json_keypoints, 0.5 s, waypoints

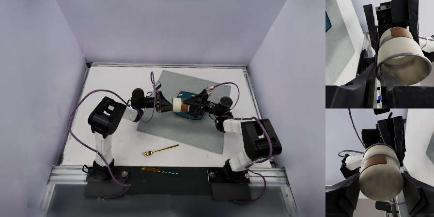R 300 -84 205, 39 92 -1, 1 -1 -100, 65. L 308 -23 171, 9 -100 2, -17 0 99, 5. Camera -178 33 962, 52 0 -86, 1 -100 1
{"right": {"points": [253.3, -194.8, 205.7, 299.5, -83.7, 247.1, 300.0, -84.7, 162.3]}, "left": {"points": [296.8, 96.1, 168.0, 305.8, -23.3, 182.8, 310.1, -23.4, 158.2]}}

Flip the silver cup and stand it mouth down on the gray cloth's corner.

{"right": {"points": [252.2, -192.5, 205.7, 297.5, -81.2, 226.6, 297.8, -81.7, 182.6]}, "left": {"points": [286.9, 162.2, 161.3, 301.2, 41.7, 185.5, 312.9, 46.4, 126.5]}}
